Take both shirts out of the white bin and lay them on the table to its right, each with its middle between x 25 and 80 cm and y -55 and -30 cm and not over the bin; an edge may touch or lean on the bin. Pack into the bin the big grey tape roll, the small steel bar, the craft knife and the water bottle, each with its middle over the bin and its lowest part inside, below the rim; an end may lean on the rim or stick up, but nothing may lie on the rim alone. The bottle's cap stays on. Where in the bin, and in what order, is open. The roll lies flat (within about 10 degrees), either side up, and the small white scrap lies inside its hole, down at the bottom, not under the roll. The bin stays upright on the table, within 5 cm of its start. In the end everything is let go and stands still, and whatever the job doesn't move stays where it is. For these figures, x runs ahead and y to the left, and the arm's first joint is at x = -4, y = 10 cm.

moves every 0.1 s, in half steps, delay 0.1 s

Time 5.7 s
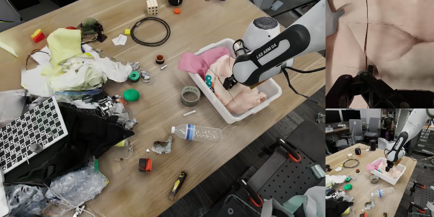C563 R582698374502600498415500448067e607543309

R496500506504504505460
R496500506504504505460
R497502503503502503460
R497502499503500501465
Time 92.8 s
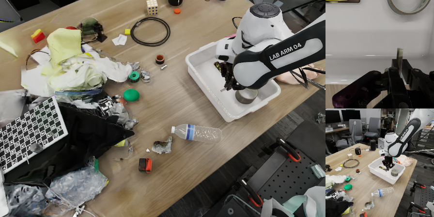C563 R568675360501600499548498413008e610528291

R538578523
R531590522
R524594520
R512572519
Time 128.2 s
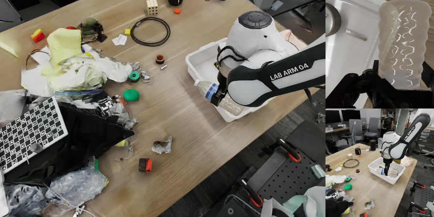C563 R556669344501600498436499423060e608523279

R493496594505526502490
R496498599505526502490
R495500602504528500490
R497500614504532500490
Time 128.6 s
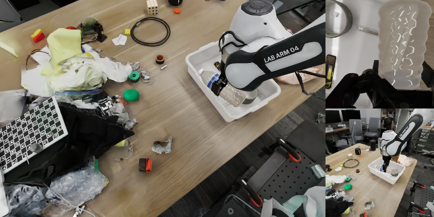C563 R559669355500600498428499431060e607525284

R492500596504526500490
R496504599504526500490
R498510605504530500490
R500514615506532500490
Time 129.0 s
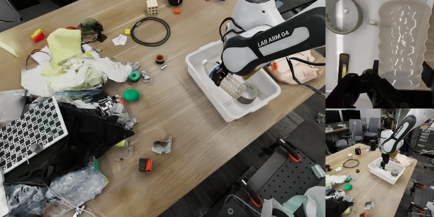C563 R562670365500600498420499439060e605529289

R503526622506526500490
R505536621506520500490
R500538608504514500490
R496552590504510500490
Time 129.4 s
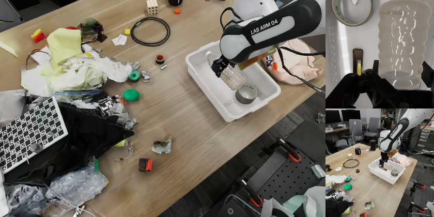C563 R565674377500600498414499448060e603534296

R492562579504504500490
R486566560505502502490
R479566550507502501490
R477556544510500502490
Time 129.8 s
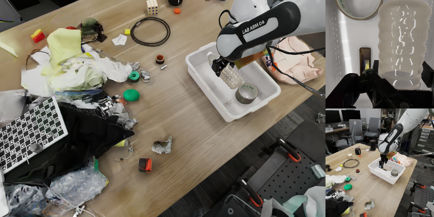C563 R568683383501600496413499451060e600541303

R476548542510500504490
R476540540510500504490
R478536542510502504490
R478536542510502504490
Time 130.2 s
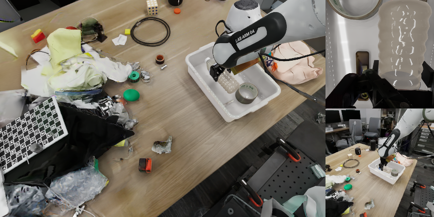C563 R568692383502600496413500450060e598546307

R478534542510502504490
R478526542510500504490
R480522541510500504490
R480518541510500504490
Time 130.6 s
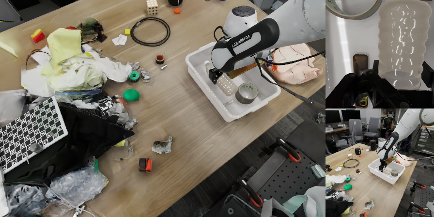C563 R568697383502600496413500451060e597549309

R480516541510500504490
R480512541510502504490
R480508536510502504490
R481502534510502504490
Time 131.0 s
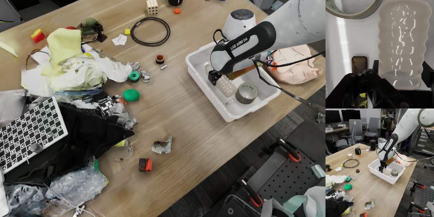C563 R568700383502600496413500451060e596551310

R483498531510500504490
R484496530510500504490
R484496528510500504490
R486496528510500504490
R486496528510502504517
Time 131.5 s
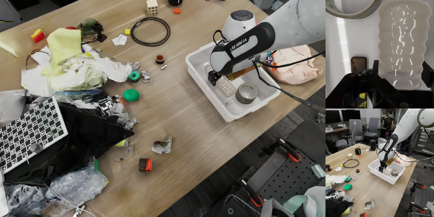C563 R568701383502600496413499450060e596552310

R487496527510502504517
R487496527510502504517
R487496527510500504510
R489498520508500503500
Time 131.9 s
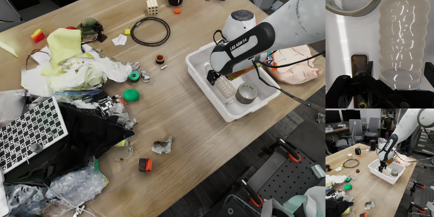C563 R567700384501600498413500451076e596552310

R492498512
R495500509
R498500505
hold
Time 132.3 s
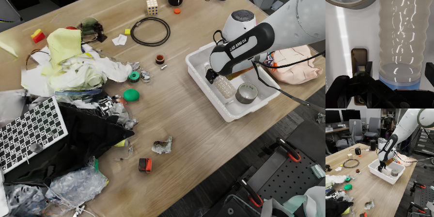C563 R566700386500600500413500451077e596552311

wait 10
R499476498
R499454498
R501412497
R505372491
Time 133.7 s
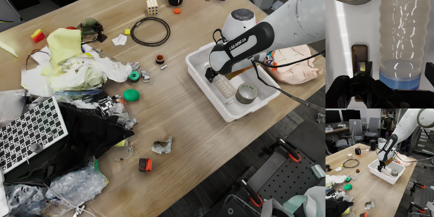C563 R565699388499600501413500451077e596551310

R513342479497500497508
R523326467497500497508
R526368459498500494505
R536376446498500494500
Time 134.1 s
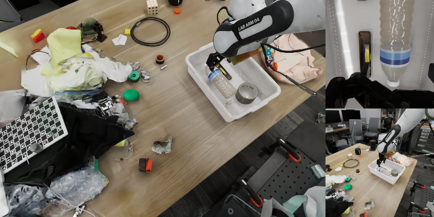C563 R564680390497600501413498451085e600542304

R541382437497500493500
R541392437499500492500
R540396440500500494500
R532428448500502494500
